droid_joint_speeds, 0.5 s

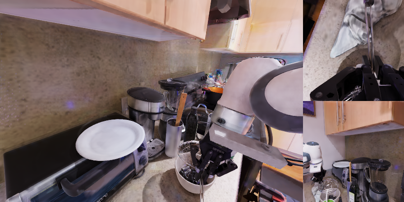R joints -12 -26 38 -158 48 144 49, 377 195 156, 13 30 -95, 88 41 25, 11. Camera 318 493 486, 62 -71 -34, -75 -66 2

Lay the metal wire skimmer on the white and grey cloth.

[0.01, 0.16, 0.04, -0.02, 0.06, 0.17, -0.07, 1.00]
